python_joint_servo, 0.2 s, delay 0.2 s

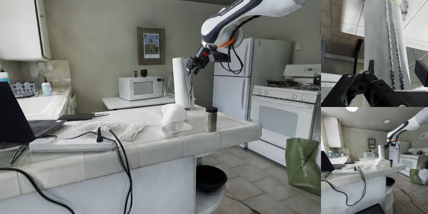R joints 3 26 -20 -89 24 151 -23, 803 -195 204, 63 -8 -78, 12 99 0, 64. Camera 231 693 248, 66 -72 -21, -75 -67 -3
arm.servo_j([0.057, 0.449, -0.357, -1.553, 0.411, 2.641, -0.399])
arm.gripper.move(0.064)

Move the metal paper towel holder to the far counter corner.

arm.servo_j([0.141, 0.218, -0.420, -1.794, 0.323, 2.667, -0.362])
arm.gripper.move(0.088)
